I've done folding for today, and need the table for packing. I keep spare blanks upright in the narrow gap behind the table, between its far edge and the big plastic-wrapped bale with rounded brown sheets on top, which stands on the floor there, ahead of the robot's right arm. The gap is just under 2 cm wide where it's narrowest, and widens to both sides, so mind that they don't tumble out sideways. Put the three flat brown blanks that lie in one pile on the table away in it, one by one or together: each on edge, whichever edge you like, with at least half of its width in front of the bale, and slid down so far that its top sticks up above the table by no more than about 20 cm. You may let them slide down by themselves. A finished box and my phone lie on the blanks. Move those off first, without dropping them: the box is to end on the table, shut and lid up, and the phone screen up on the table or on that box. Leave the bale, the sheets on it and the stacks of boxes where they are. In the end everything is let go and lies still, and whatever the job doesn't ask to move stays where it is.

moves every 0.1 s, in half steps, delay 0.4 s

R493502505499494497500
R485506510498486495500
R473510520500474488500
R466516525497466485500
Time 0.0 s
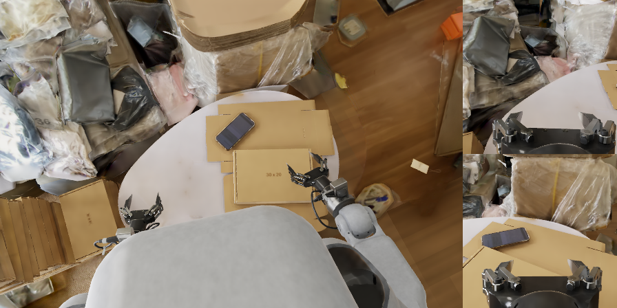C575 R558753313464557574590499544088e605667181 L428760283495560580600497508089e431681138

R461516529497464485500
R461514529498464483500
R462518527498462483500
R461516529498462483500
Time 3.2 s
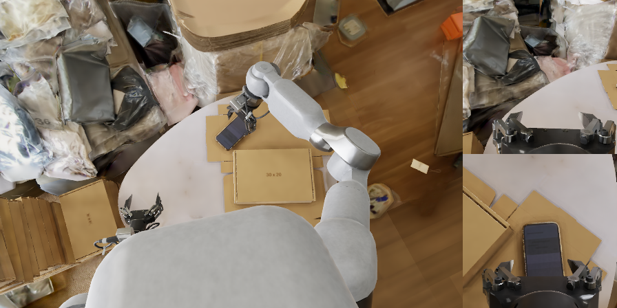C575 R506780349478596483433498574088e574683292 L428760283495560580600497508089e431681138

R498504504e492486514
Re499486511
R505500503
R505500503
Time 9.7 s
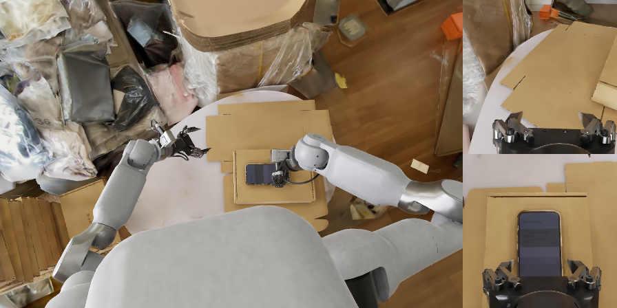C575 R540775304474597501499499600087e621660254 L479786341567566535547500412089e408707230

R500502496 L536530547499520502500e549466606
R500502496 L519520536499512502500
R500502496 L506530522498504504500
L508530518
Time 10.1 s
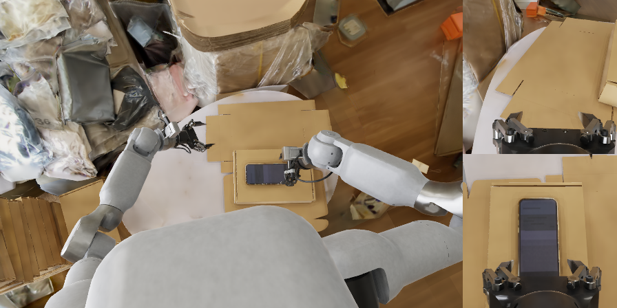C575 R545771304474597501499499600087e624653253 L485790347570566527536499407089e413704243

L512526516497502501500
L508520514
L502516513
L501514507
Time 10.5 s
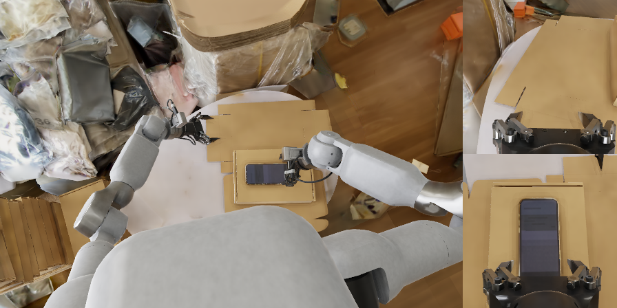C575 R545772303474597500499499600087e624653253 L489794353571567523532500405089e421700257

L500514504
L499514502
L500516500e508488515
L496518498e509488516
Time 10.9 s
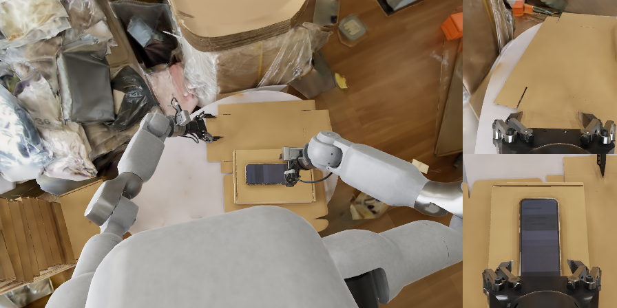C575 R545772303474597500499499600087e624653253 L491797355571567522531499405089e427697262

L492520493
L490518493
L490518490
L490518490
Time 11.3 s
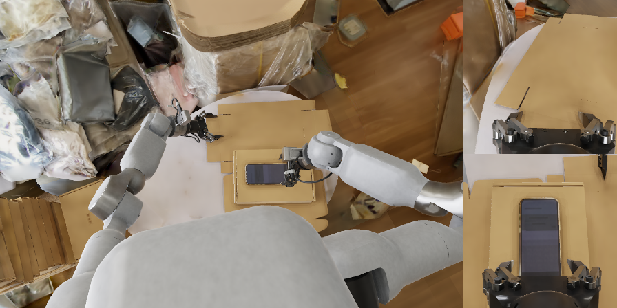C575 R545772303474597500499499600087e624653253 L492798357572566523531499405089e430695265

L490518490
L490518490
L490518490
L490518490
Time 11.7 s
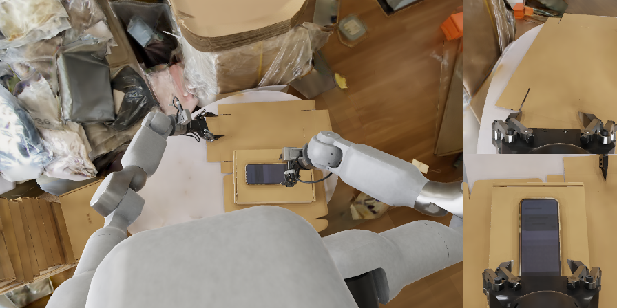C575 R545772303474597500499499600087e624653253 L492798357572566523530500405090e431694267

R502500501 L491518488
R504500500 L491518488494500503500
R536504501504500497500 L491516488494500503500
R564506503507502495500 L488518489
R578508504507502495500 L491518488
R574508502509500496500 L491518488
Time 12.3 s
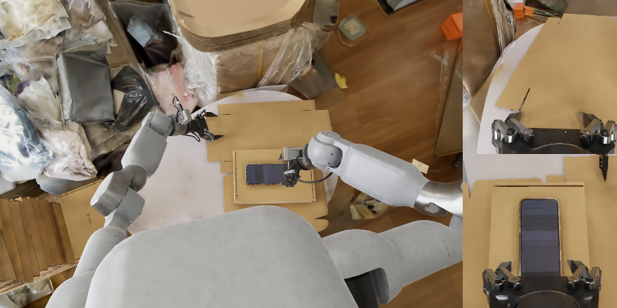C575 R545772303474597500499500600087e625651252 L492798357572566522531499405090e431694267

R579508502510502494500 L491518488
R576510498507502495500 L489518487
R575510500507502495500 L489518487
R579512502508502493500 L491518488
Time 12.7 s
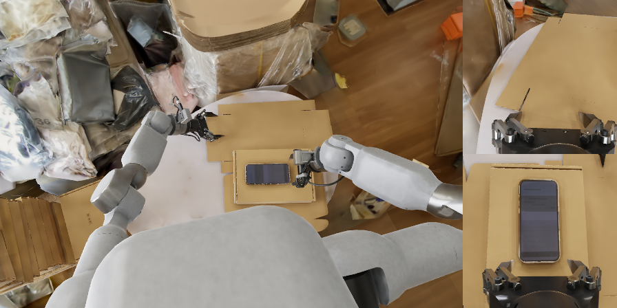C575 R558773304476597506498493600087e627644250 L492798357572566522530498405090e431693268

R577512501508502493500 L491518488
R568526501507500495500 L489518487
R564542500506500497500 L489518487
R539560499 L489518487
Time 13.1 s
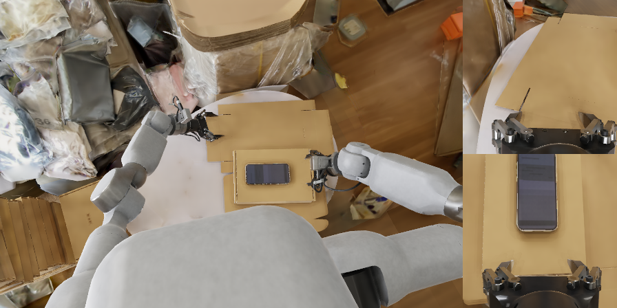C575 R573775304480597513499487599087e628636249 L492798357572566522530498405090e431693268

R519570499 L489518487
R493558501 L489518487
R487544502 L489518487
R469524506 L489518487
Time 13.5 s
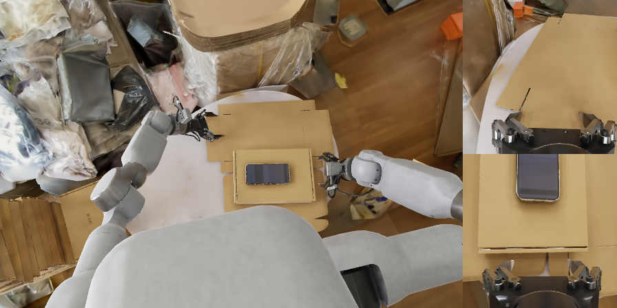C575 R584782304482597517498483598087e628636249 L492798357572566522530498405090e431693269

R459510505 L489518487
R439500508500496500500 L489518487
R423498508501494503500e490544493 L489518487
R411496509501494503500e488548493 L489518487
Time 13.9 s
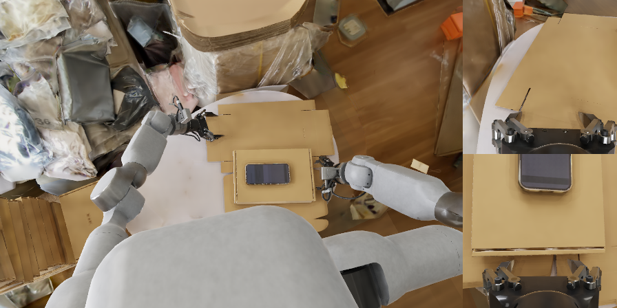C575 R581792304482597517499483599087e627646248 L492798357572566522530498405090e431692269

R420498504501494503500 L489518487
R417496507501494503500 L489516487
R422498505499494502500 L489518487
R418496503501494503500 L489518487
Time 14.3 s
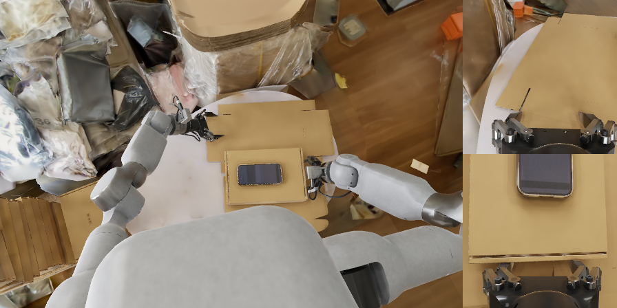C575 R569793304483597516496483598087e625654248 L492798357572566522530498405090e431692269

R421496503501494503500 L489518487
R420498500501494503500 L489516487
R419496502501494503500 L489516487
R420496500499494502500 L489518487
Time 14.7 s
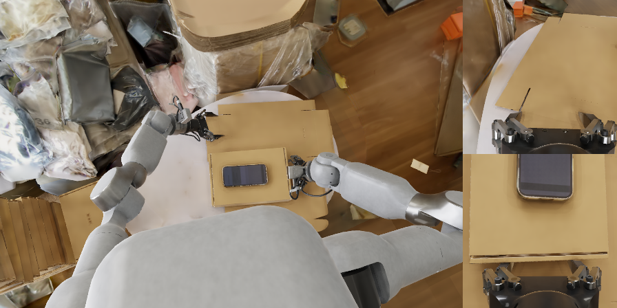C575 R554792305482597516492483598087e622662249 L492798357572566522530498405090e431692269

R420496500499494502500e469552506 L489518487
R421498498501494503500e466552504 L489518487
R421498498501494503500 L489516487
R424496497 L489516487
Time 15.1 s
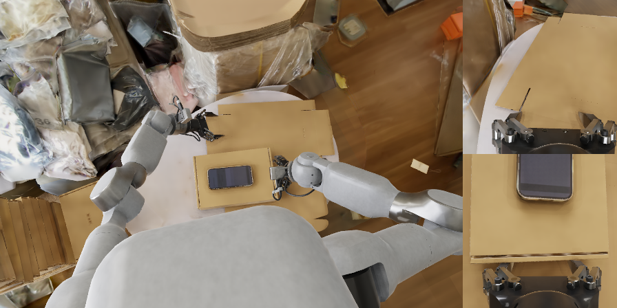C575 R539792305481597515488483598087e617671252 L492798357572566522530498405090e431692269

R421496498500494500500 L489518487
R422498496500494500500 L489518487
R424498497501494503500e457548504 L489518487
R428498495499494502500e455548498 L489516487
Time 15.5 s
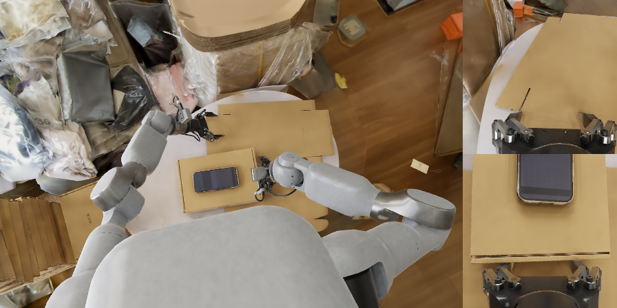C575 R524792305480597514484483597087e610680254 L492798357572566521530498405090e431692269

R427500492499496502500 L489516487
R426498494500494500500 L489518487
R427498492 L489518487
R426500489499496502500 L489518487
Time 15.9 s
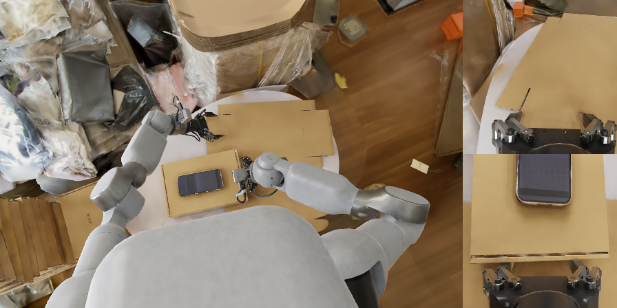C575 R509792303480597513480483596087e601690255 L492798357572566522530498405090e431692269

R427502488 L489516487
R431500492500494500500e438540484 L479498484
R425500487499494502500 L468478483
R430500487 L466464486e411498472
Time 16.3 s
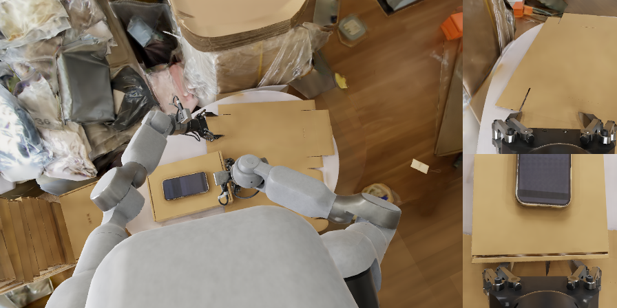C575 R494792301479597512476483596087e589700253 L492798357572566522530498405090e429693268

R466492495 L469452490e417488477
R497482501 L455456482
R516480509e500506475 L449462486
R540462515e518500467 L443458483
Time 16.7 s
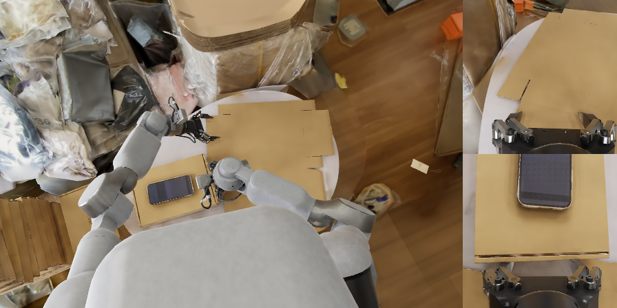C575 R480792299479597512472482594087e579707250 L486795355571567521532496405090e420693264

R561448517 L436450479
R580438532 L422444480
R575436529e552476485 L422444480
R542462516e523490483 L458464489
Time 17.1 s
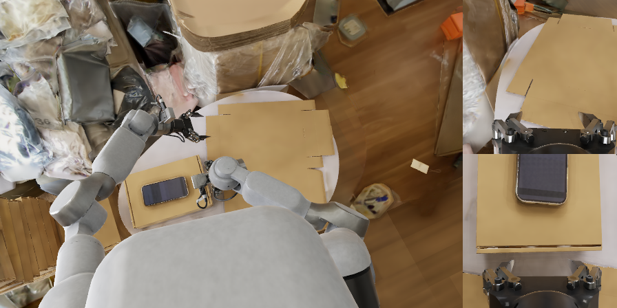C575 R482787299478597511472483595087e578707248 L476787352571568520530497405089e405690258

R512486507 L488486498
L508496498
L504498500
hold
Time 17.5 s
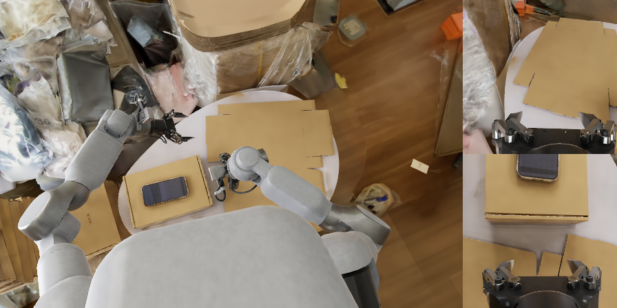C575 R496777305479597512473482595087e586704245 L461778348570568521531497405090e394687253

hold
hold
hold
R519504478510500503460
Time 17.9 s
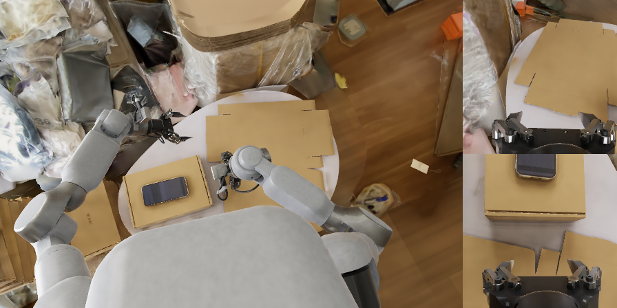C575 R496777304478597512473482595087e587704244 L462777348571568521530497405090e393687252

R537506457519502506460
R534508450514502503460
R531504455516502504478e516488388
R537504457522504505490e516476363
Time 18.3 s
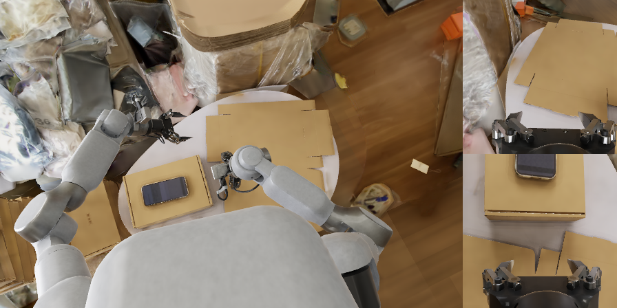C575 R497776304477596516473479594078e589703240 L462778348571568521530497405089e393687252

R544512431518504505500
R545508438519504506500
R548508442522504505500e522434380
R548510437520504504500e509432379
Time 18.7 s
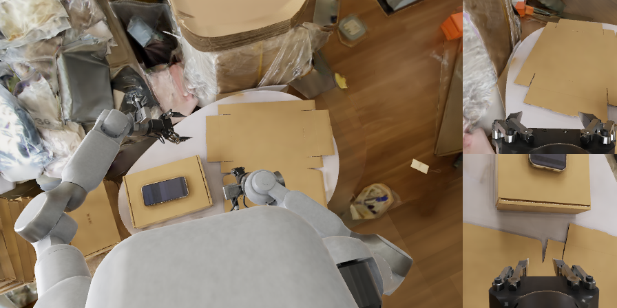C575 R505778295475592529476465590037e596697220 L462778348571568521530497405089e393687252

R546510436519506506500
R550510441522504505500
R551516436520504504500
R553518436519504503500e498438437
